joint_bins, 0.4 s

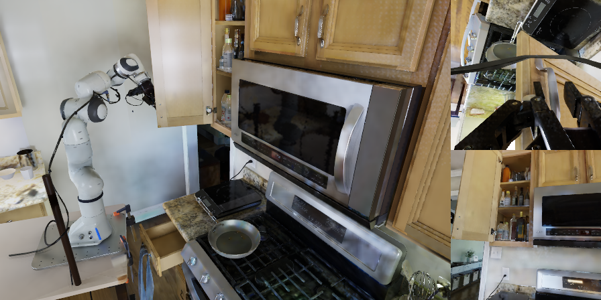R joints 23 0 33 -81 -37 71 100, 410 300 617, 36 -50 -79, 82 58 0, 29. Camera 237 -1375 1078, 30 86 -41, 94 -33 0

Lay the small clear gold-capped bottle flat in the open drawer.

130 100 128 114 141 141 97 89
